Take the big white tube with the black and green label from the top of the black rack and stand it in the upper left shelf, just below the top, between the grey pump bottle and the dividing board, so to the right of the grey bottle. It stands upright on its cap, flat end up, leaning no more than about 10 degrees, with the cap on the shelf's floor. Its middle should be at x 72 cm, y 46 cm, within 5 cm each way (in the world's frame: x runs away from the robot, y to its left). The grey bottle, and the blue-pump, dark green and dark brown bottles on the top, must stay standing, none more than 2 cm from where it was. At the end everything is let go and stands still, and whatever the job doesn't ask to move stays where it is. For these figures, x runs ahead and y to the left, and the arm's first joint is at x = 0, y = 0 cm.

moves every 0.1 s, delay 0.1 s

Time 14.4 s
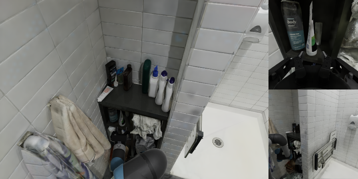C548 R474762394501530596600500499060

R499495490500498500518
R499495496
R498495498
R498495500
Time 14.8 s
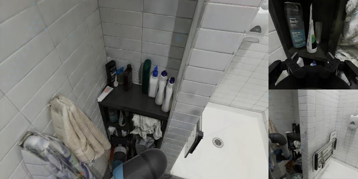C548 R475762390499530595600500501085

R498495500
R499496501
R499498501
hold
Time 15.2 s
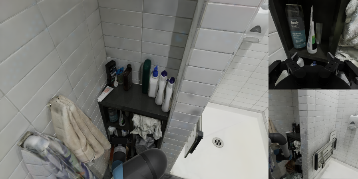C548 R474761390499530596600500501085

hold
hold
hold
hold
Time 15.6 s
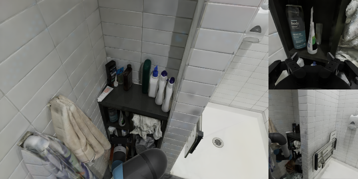C548 R474761390499529596600500501085

hold
hold
R501502499
R501502499
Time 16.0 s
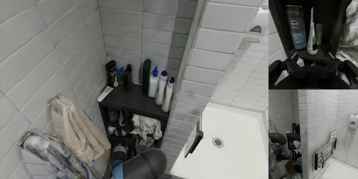C548 R474761391499529596600500501085

R501502499
R501502499
R501502499
R501502499
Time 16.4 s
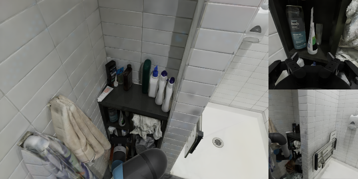C548 R474761391499529596600500501085

done
